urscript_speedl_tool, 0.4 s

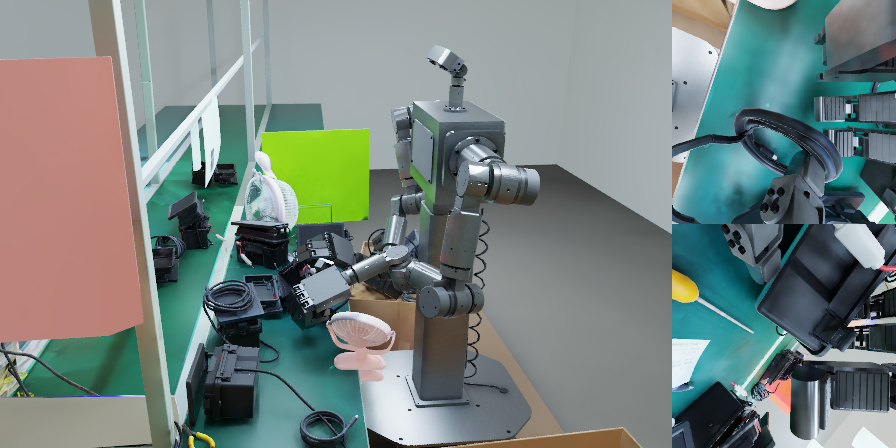R -85 824 1838, -81 59 -5, 58 81 10, 69, tips -59 -53 144, -85 -143 146, -47 -137 137, -6 -90 64. L -71 836 1586, -5 82 57, -62 42 -66, 11, tips -58 96 115, -56 113 112, -29 127 116, -11 105 33. Camera 906, 0 34 94, 100 0 0

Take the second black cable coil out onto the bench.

speedl(in_tool([0.000, 0.000, 0.000, 0.00, 0.00, 0.00]), a=5) # right
rq_move(216) # right
set_thumb([0.000, 0.000, 0.000]) # right
set_index([0.000, 0.000, 0.000]) # right
set_middle([0.000, 0.000, 0.000]) # right
set_ring([0.000, 0.000, 0.000]) # right
speedl(in_tool([0.020, 0.036, 0.020, -0.01, 0.00, 0.00]), a=5) # left
rq_move(227) # left
set_thumb([-0.002, -0.001, 0.003]) # left
set_index([0.000, 0.000, 0.000]) # left
set_middle([-0.004, 0.012, 0.007]) # left
set_ring([0.000, 0.000, 0.000]) # left
